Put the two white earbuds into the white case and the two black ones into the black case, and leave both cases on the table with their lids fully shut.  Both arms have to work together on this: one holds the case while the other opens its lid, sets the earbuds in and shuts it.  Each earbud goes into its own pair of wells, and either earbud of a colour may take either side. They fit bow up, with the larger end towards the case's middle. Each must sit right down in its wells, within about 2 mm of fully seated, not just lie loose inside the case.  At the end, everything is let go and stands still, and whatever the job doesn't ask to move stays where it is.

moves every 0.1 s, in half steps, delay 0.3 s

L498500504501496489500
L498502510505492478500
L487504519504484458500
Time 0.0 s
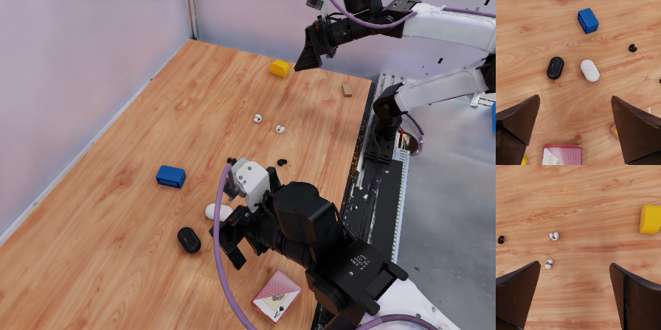C552 R536630445418552525540522589092 L493628321430541559561492578091

L475498523503474443500
L462502526502462426500
L457514527500454415500
L455530521499446408500
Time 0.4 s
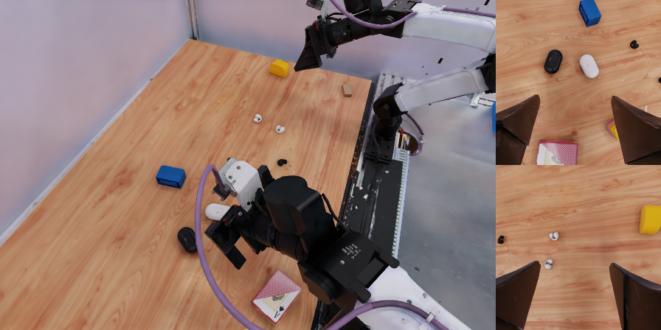C552 R536630445418552525540522589092 L491630322433552553554484583091

L457540517497440404500
L460548512496434403500
L459550510494428404500
L462564500491424404500
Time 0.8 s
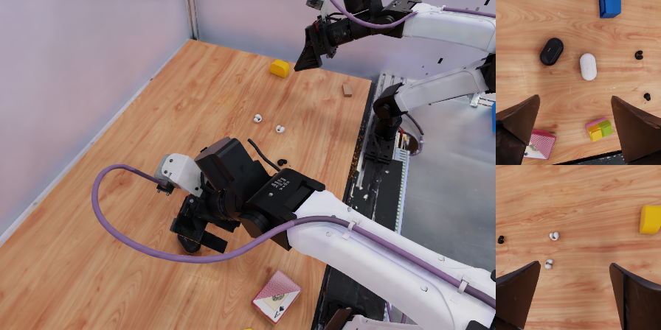C552 R536630445418552525540522589092 L480635327450579536521472593091

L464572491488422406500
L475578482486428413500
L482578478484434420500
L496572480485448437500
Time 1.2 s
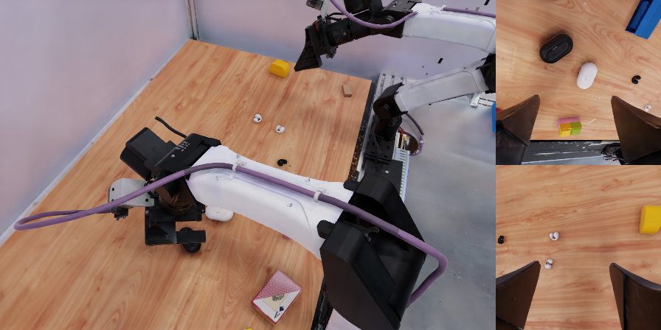C552 R536630445418552525540522589092 L468646328479596519475476594091

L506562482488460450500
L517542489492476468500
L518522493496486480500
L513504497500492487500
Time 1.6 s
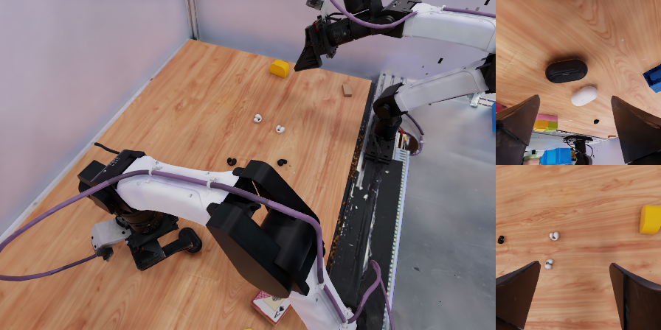C552 R536630445418552525540522589092 L463661326506599509445496584091

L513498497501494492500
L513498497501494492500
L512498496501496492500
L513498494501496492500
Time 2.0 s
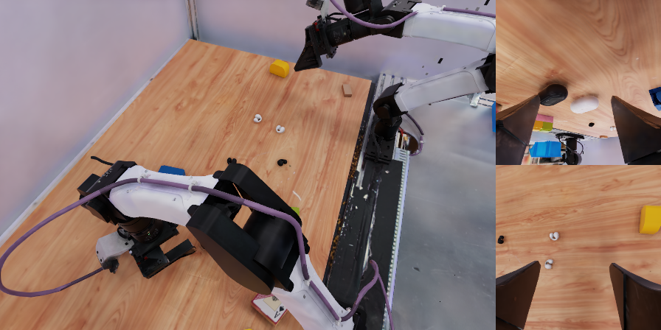C552 R536630445418552525540522589092 L464664325511599508441500581091

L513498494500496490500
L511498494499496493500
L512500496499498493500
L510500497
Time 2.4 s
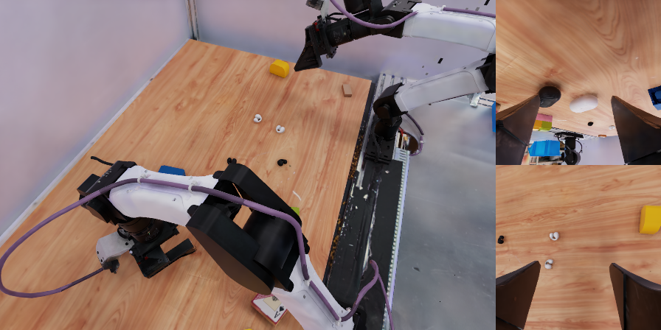C552 R536630445418552525540522589092 L464664325511599509441500581091

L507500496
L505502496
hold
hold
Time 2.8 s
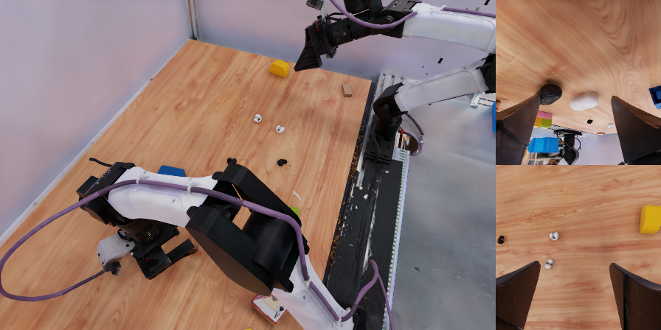C552 R536630445418552525540522589092 L465664325514599509440501580091

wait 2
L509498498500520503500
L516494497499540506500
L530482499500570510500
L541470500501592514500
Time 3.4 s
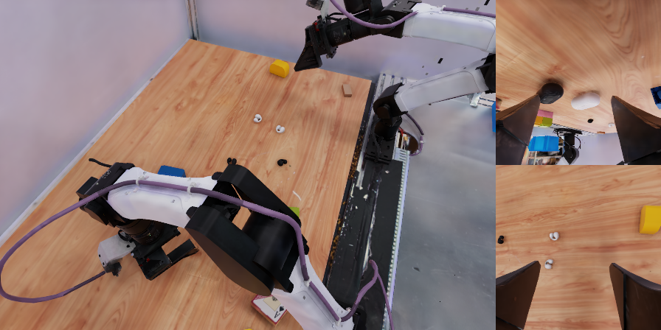C552 R536630445418552525540522589092 L465664325514599509440501580091

L552454504505618519500
L555438504506634523500
L551430500507644525500
L545430495509648526500
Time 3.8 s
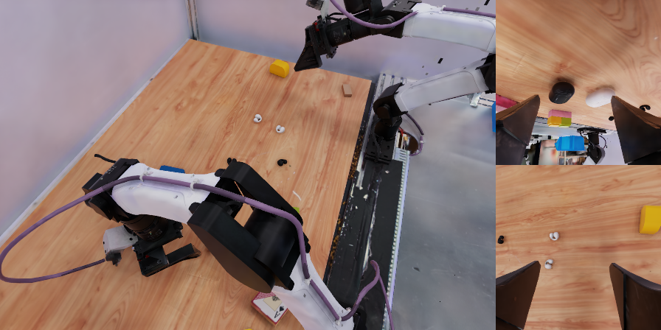C552 R536630445418552525540522589092 L470664325516599505470500595091

L538450492506650523500
L532468489505652522500
L526486494502650522500
L520494499505648522500
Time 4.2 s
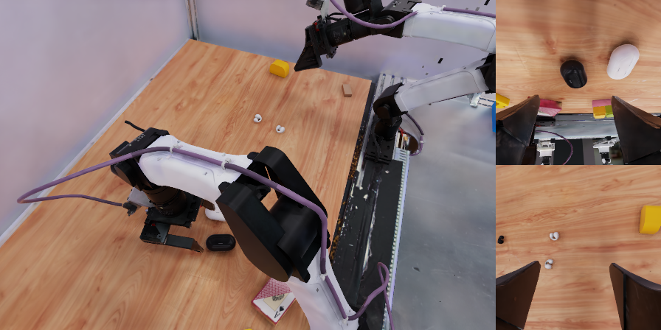C552 R536630445418552525540522589092 L477656328510600502536495593091

L509502511508632522500
L498510520511618522500
L489516524511592522500
L485522525511570520500
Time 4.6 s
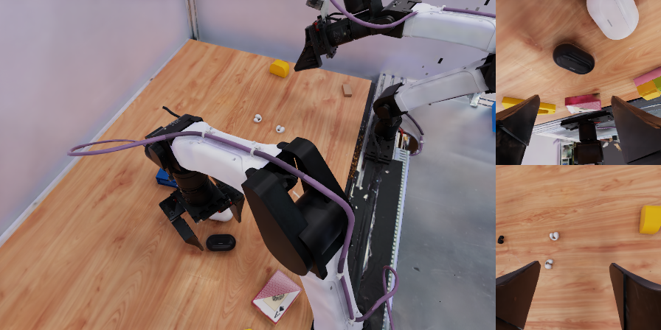C552 R536630445418552525540522589092 L485657328508600496586495550091

L479518525512544518500
L476512525512528518500
L475500523511518517500
L479492522510512515500
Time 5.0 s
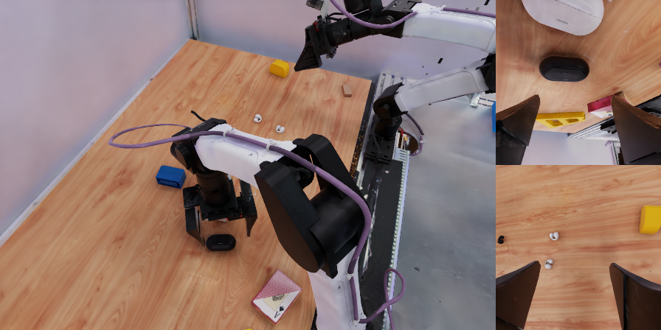C552 R536630445418552525540522589092 L488663329505600495599496516091

L482486522510510512500
L485486520510508512500
L487486519507508512500
L488486517507508512500
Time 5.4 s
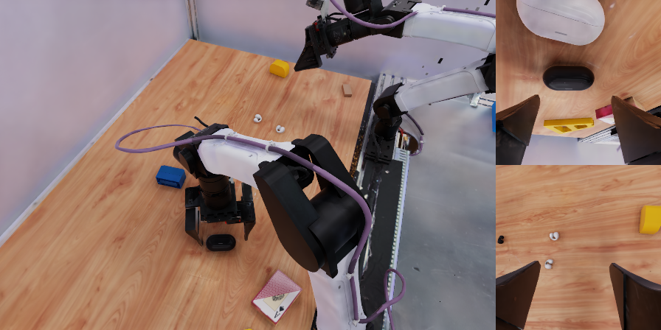C552 R536630445418552525540522589092 L486665330503600496599498512091

L489484514506506511500
L490486510506504508500
L494490505504502505500
L497496503
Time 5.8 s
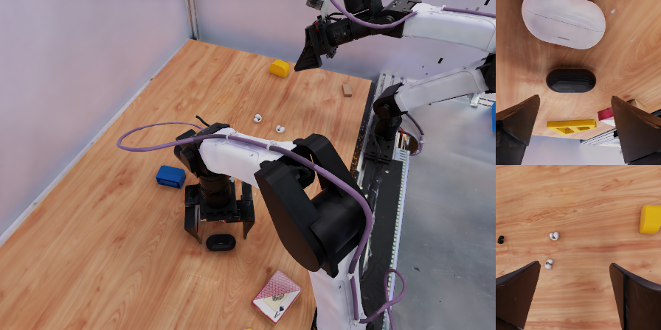C552 R536630445418552525540522589092 L486664332500600498600500509091

hold
hold
hold
L500506497
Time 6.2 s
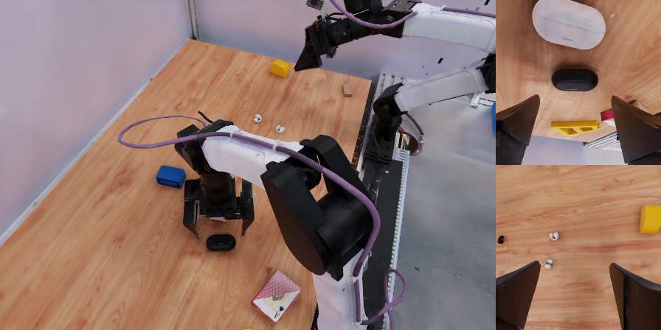C552 R536630445418552525540522589092 L485663332497600500600503508091

L499512496499504498500
L499526493
L500540490
L498552491
L496556495
L494548499
L494544499
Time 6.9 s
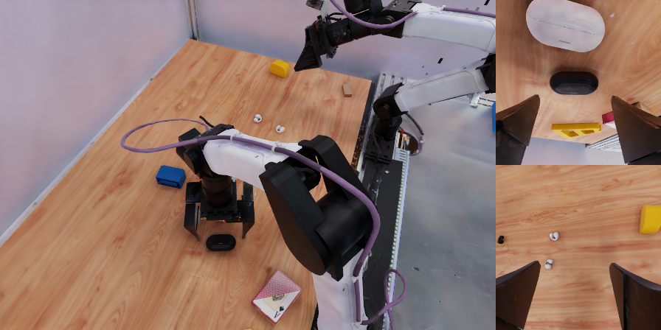C552 R536630445418552525540522589092 L485666331498600500600502506091

L496534498
L499528496
L499524493
L502522490496500495500
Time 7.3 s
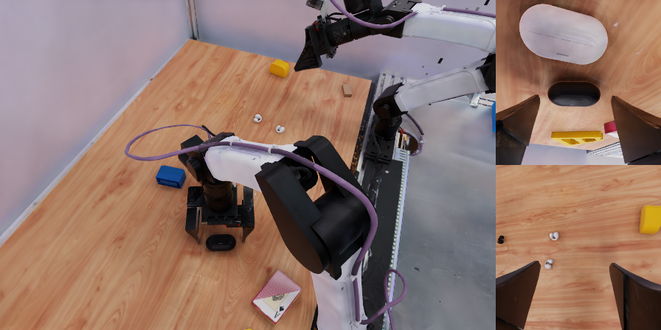C552 R536630445418552525540522589092 L485670332496600501600504505091

L502522490496500495500
L502522490496500495500
L501518492495498497500
L501512494
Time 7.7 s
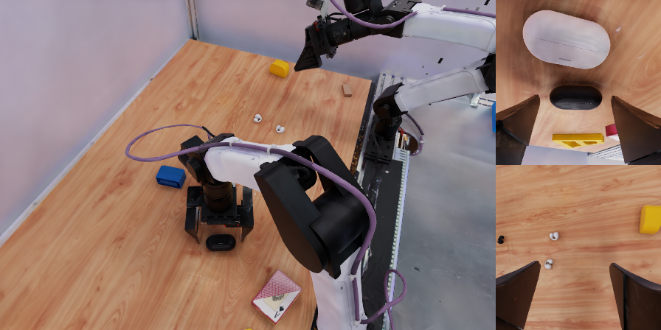C552 R536630445418552525540522589092 L484671332496600502600504505091

L499504496
hold
hold
hold
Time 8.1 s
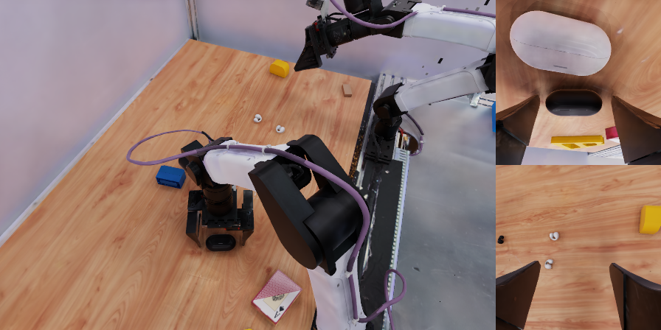C552 R536630445418552525540522589092 L485673331498600500600502505091

hold
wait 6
L501498502500500500485
L501498502500500500485
L501498502500500500489
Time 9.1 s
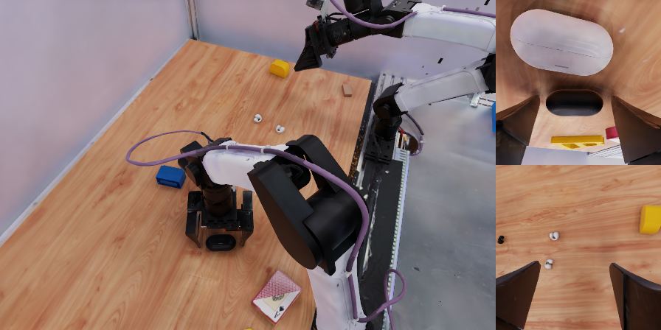C552 R536630445418552525540522589092 L485673331498600499600502505091

hold
hold
hold
L498498501503500500485
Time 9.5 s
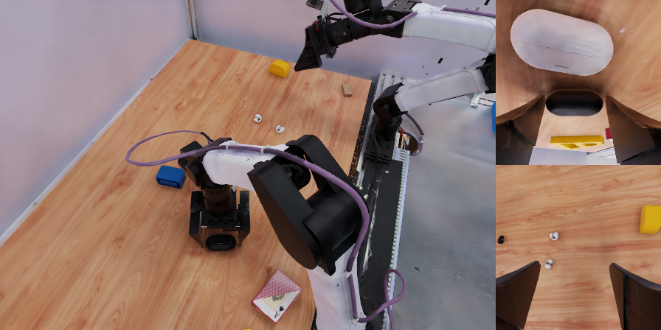C552 R536630445418552525540522589092 L485673331498600499600502506077

L498498501503500500485
L498498501501500502489
L500498500500500500493
L500498500500500500493
L500498500500500500494
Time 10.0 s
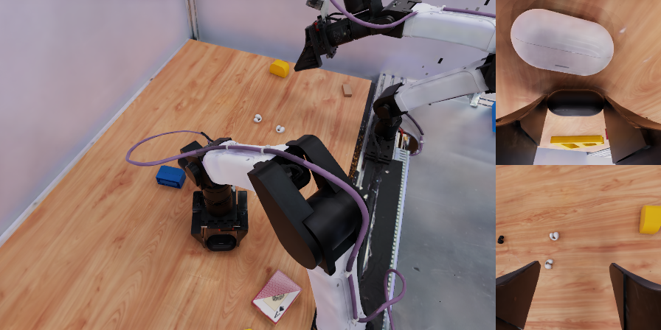C552 R536630445418552525540522589092 L485673331498600499600502506068

L498498501500500500486
hold
hold
hold
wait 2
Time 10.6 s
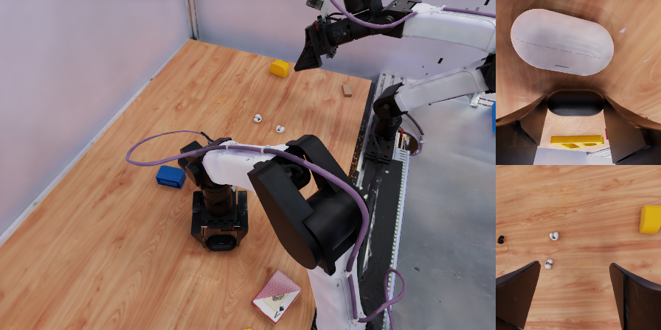C552 R536630445418552525540522589092 L485673331497600500600503506068

hold
L498492501500502500490
L500486500500504500490
L495472497500514500490
L492460494500524500490
L477450488500548500490
L463444483500566500490
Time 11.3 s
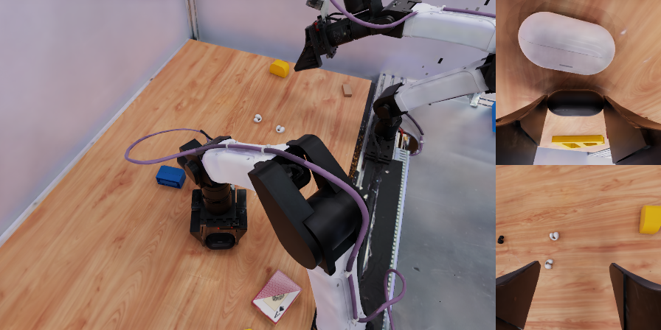C552 R536630445418552525540522589092 L484672332497600500600503505068

L451454475498582501490
L446466469497592500490
L452492470496586498490
L457508476496576498490
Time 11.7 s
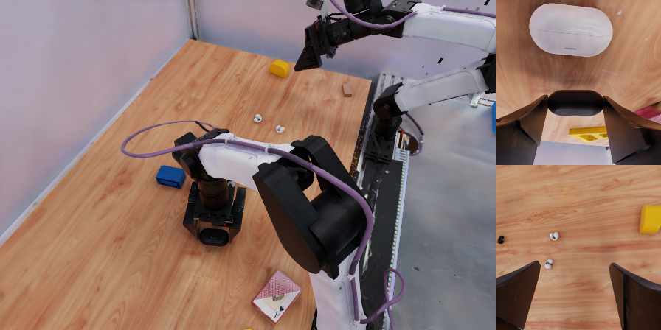C552 R536630445418552525540522589092 L479665332496600501598504482068

L470528486497556500490
L482544491497542500490
L494554492497526500490
L499558493497516497490
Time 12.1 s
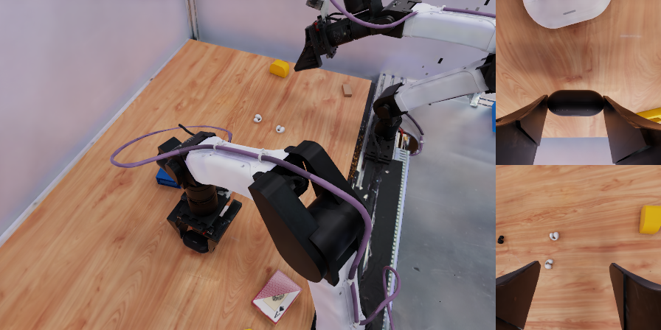C552 R536630445418552525540522589092 L473664328497600501587503450068

L498550494497510497490
L498542494497506497490
L502534493497506497506
L505530491496504495500
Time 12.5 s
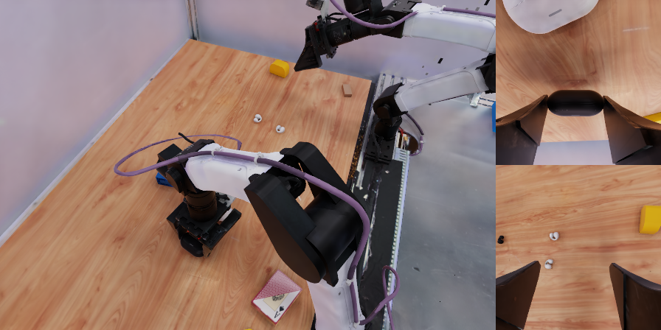C552 R536630445418552525540522589092 L472669328497600502582504442068

L507528489496504495500
L507526489496504495500
L508526488496504495500
L507524489496502495514
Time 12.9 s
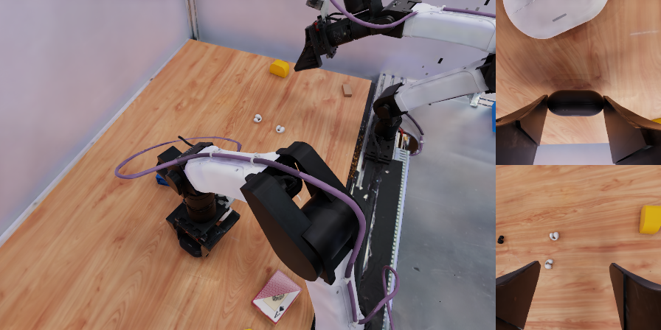C552 R536630445418552525540522589092 L472669329496600503581505442068

L505516493497502497509
L500506500499500498507
hold
hold
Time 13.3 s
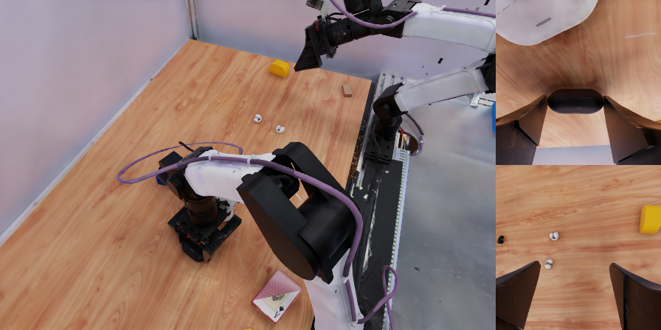C552 R536630445418552525540522589092 L473673327498600501581502441079

hold
hold
L500498500500500500507
L500498500500500500507
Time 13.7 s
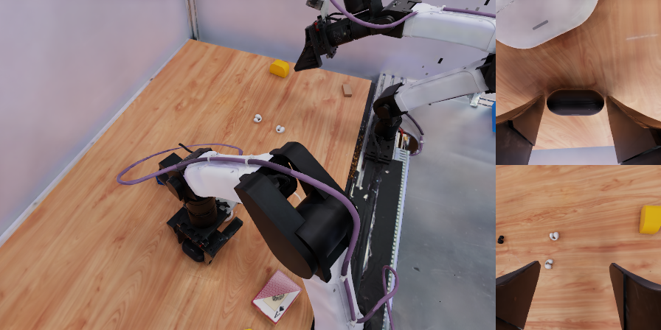C552 R536630445418552525540522589092 L473673327498600500580502441078

L498498501500500500506
hold
hold
hold
hold
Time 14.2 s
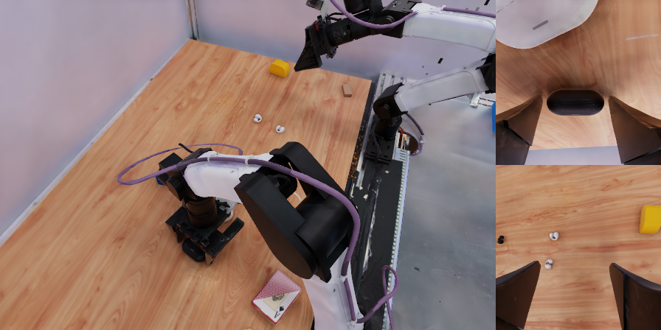C552 R536630445418552525540522589092 L473673327498600501580502441084

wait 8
L502492499
L503484500500498500500
L505466496500486500500
L508452494502476499500
L513444484503450497500
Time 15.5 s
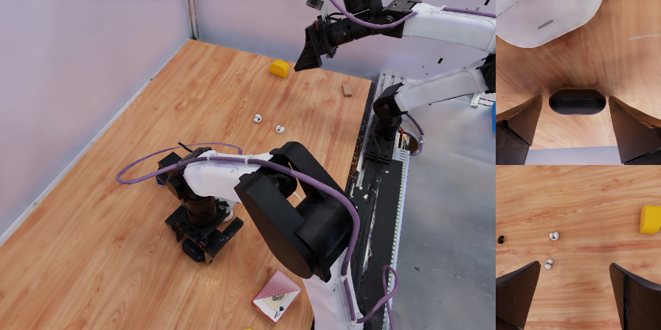C552 R536630445418552525540522589092 L472672328498600501581502441084

L519440476503428497500
L526446469505398496500
L529454466506378495500
L531464472506362492500
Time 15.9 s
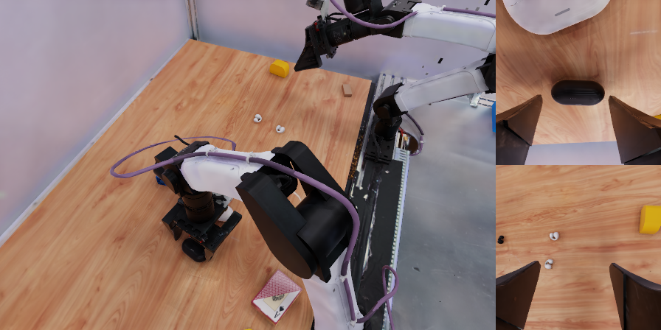C552 R536630445418552525540522589092 L472668326499600500589501454084

L534470478508352491500
L531472490508348491500
L531474500505346491500
L525470508505344491500
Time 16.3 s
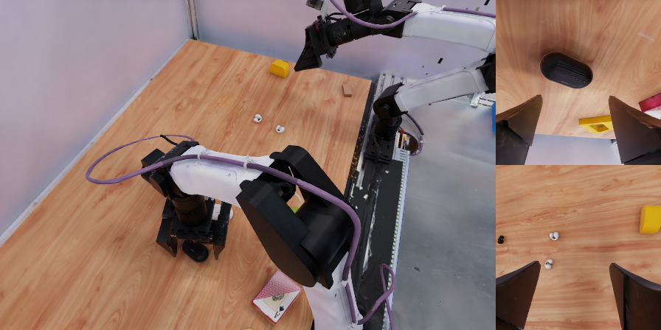C552 R536630445418552525540522589092 L473665320501600499599499510084

L520470515504344489500
L512470518504344489505
L506470523503344487505
L496470527501344486500
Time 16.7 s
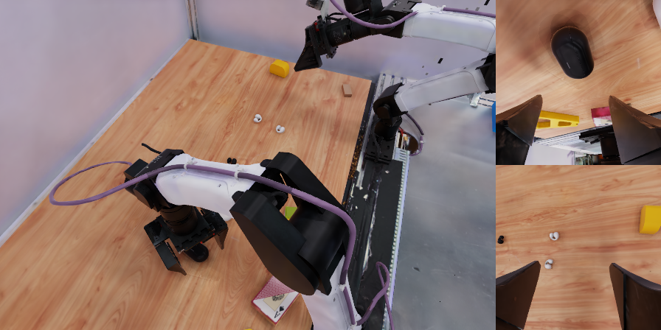C552 R536630445418552525540522589092 L475663316504600501568496573084

L489468527501344486500
L479468525500348484500
L472470520499350483500
L469478515500366484500
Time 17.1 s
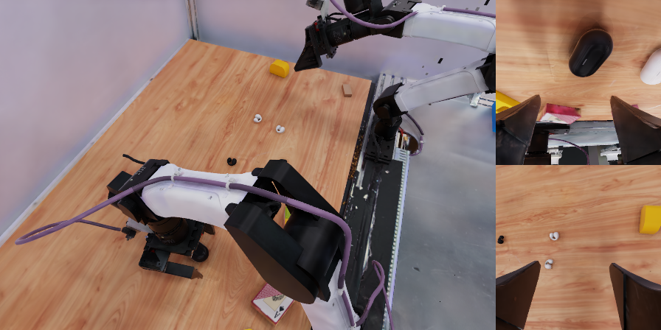C552 R536630445418552525540522589092 L475661316508600505494496600089

L468490511499380486500
L475506507500408487500
L482518507500430490500
L491526505502456493500
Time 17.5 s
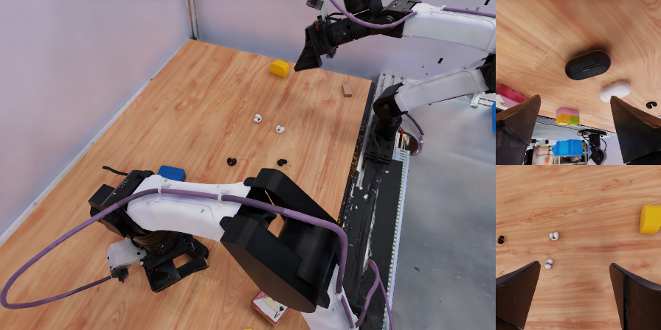C552 R536630445418552525540522589092 L472660316510599508441499581089

L498534504501472494500
L503530503502484496500
L501520504502490499500
L503514503502492499500
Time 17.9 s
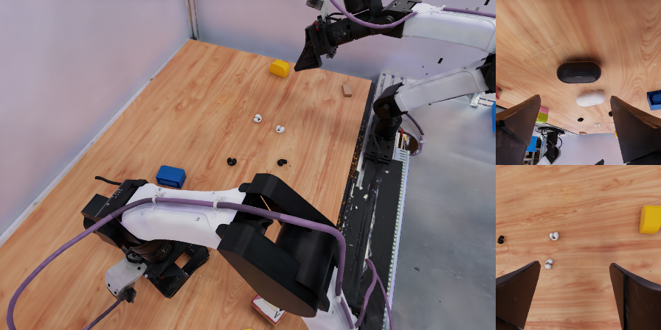C552 R536630445418552525540522589092 L471662317511599510422502562089

L503510503502494499500
L504510502
L506510501
L506508501
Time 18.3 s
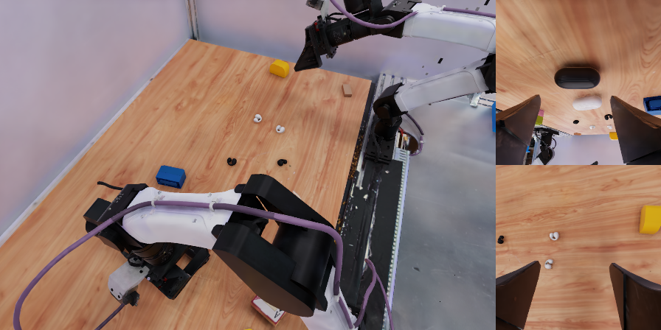C552 R536630445418552525540522589092 L470663317511599511421502561089

L503504500
hold
hold
hold
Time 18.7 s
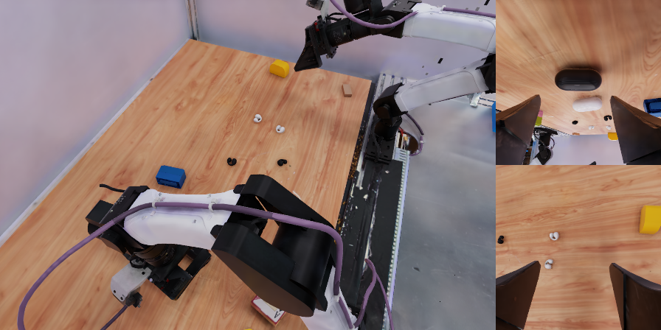C552 R536630445418552525540522589092 L471664317512599511420503560089

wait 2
L503504503
L504506507
L503520510
L504532515
L503544513
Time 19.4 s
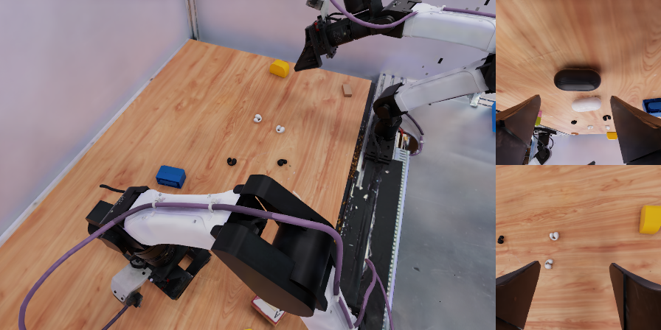C552 R536630445418552525540522589092 L471664317512599512419503559089

L502550512
L497538513
L497526513
L496512514
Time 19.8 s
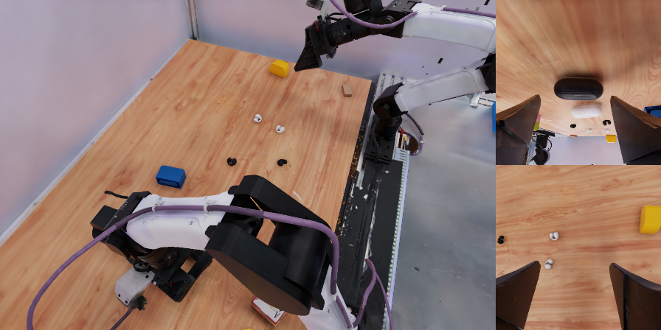C552 R536630445418552525540522589092 L472670317513599511419504558089

L499506511
L500504510
L505504509
L505504509
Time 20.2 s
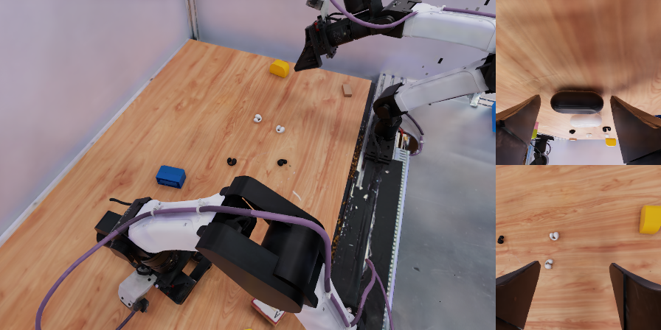C552 R536630445418552525540522589092 L471673317511599512418503558089

L506504508
L505502506
L504500505
L501500502
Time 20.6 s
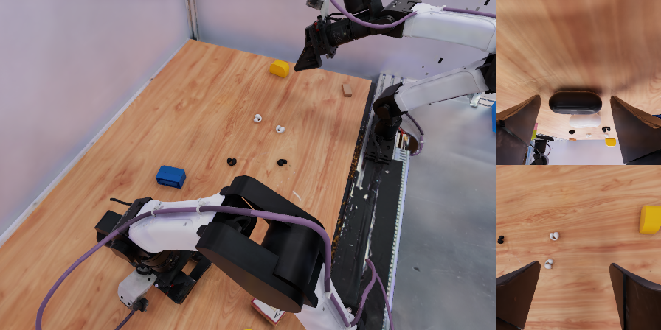C552 R536630445418552525540522589092 L471673318511599512419502559089

hold
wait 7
L500500500500502500486
L500500500500502500486
L500500500500502500490
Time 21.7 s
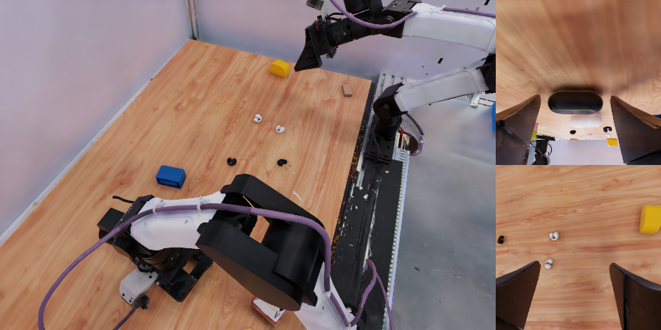C552 R536630445418552525540522589092 L471673319511599512419502559087

hold
hold
hold
L498498501500500500485
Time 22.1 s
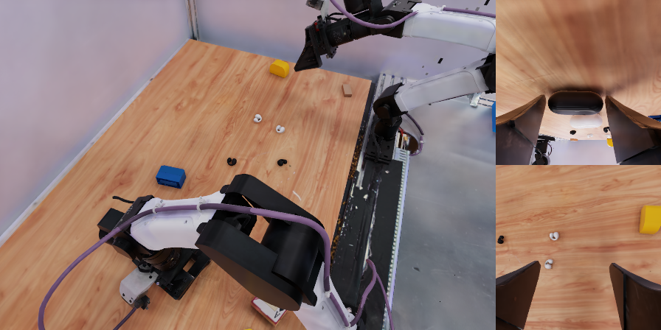C552 R536630445418552525540522589092 L471673319512599512419503559076

L497498500500500500485
L497498500500500500489
L496498501501500502493
L496498501501500502493
L496498501501500502493
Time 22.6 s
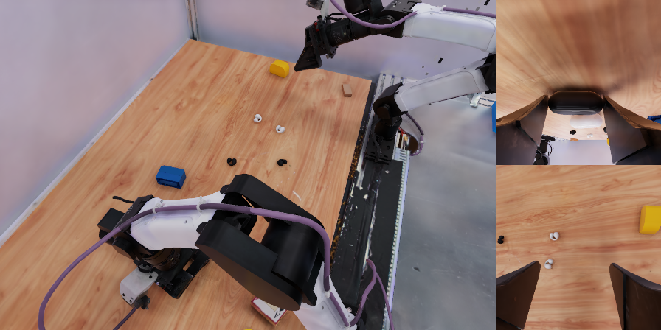C552 R536630445418552525540522589092 L471673319512599512419503559068

L497498500500500500486
hold
hold
hold
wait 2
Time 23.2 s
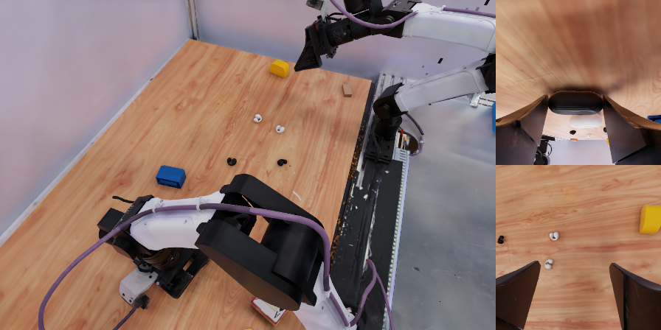C552 R536630445418552525540522589092 L471673319512599512419503559068

hold
L500490500
L500484500
L500462497498504501490
L503444495498506501490
L508426491494520505490
L514416489490534510490
L520422489484560518490
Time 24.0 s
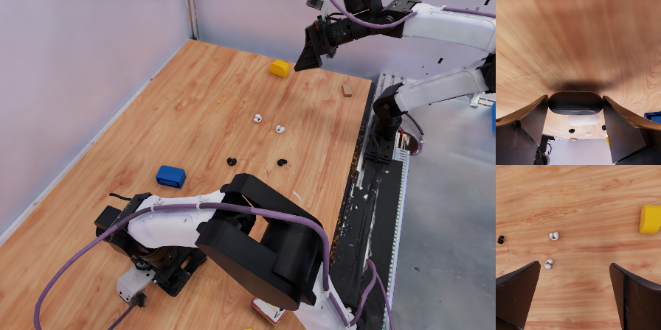C552 R536630445418552525540522589092 L470671319511599512420502560068

L526434491478580523490
L531462493470602527490
L526482491467616529490
L517490489463624530490
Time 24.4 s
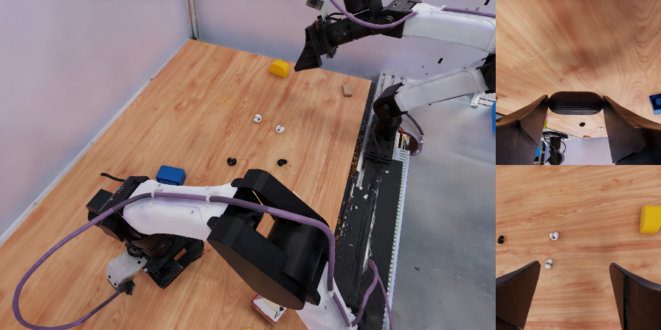C552 R536630445418552525540522589092 L470662320508600506435500576068

L504488489461628532490
R501500502 L491484492457628533490
R501500504500504500500 L482480497455628534490
R493492498497504497500 L473474504453628534490
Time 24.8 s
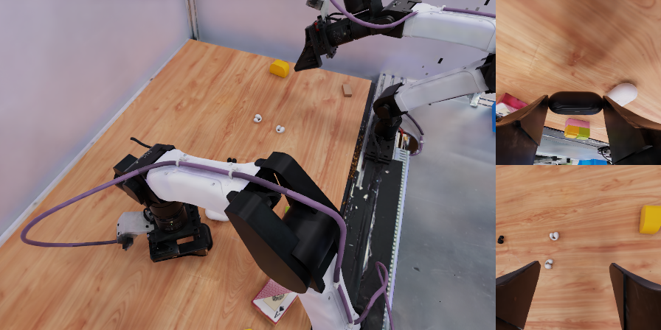C552 R536630445418552525540522589092 L474661323495599489495511599068

R487482493496504495500 L468470511450626530490
R465458477494502492486 L464464516444624530490
R448436462491500489486 L465460523440622531490
R431418435490496485475 L465454533436620532490
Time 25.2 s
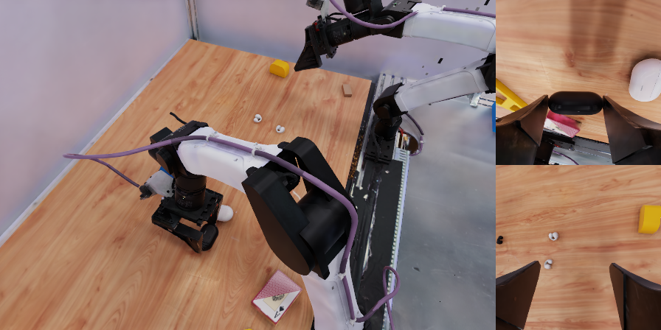C552 R535630445419553525541521589092 L474660327477595480546529584068

R429416419489494480484 L469452541432618530490
R435422401491496476475 L475450549424614531490
R445430395494498474485 L482448554420612532490
R460444388498498473476 L492442563414608534490
